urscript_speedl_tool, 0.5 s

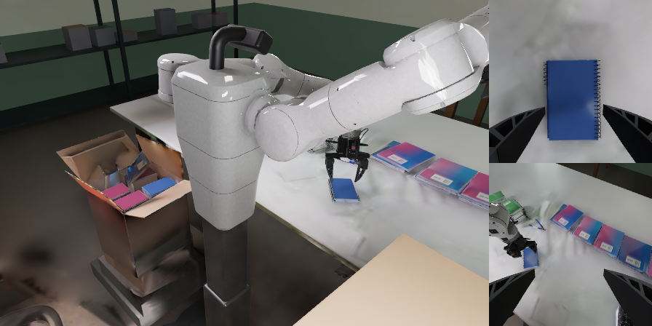R 546 330 874, 16 81 57, 96 0 -28, 89. L 355 725 1092, -1 98 -19, -100 0 6, 88. Camera 779, 0 52 86, 100 0 0

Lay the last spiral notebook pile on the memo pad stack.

speedl(in_tool([0.000, 0.000, 0.000, 0.00, 0.00, 0.00]), a=5) # right
rq_move(0) # right
speedl(in_tool([0.005, -0.003, 0.045, 0.00, 0.00, 0.00]), a=5) # left
rq_move(0) # left
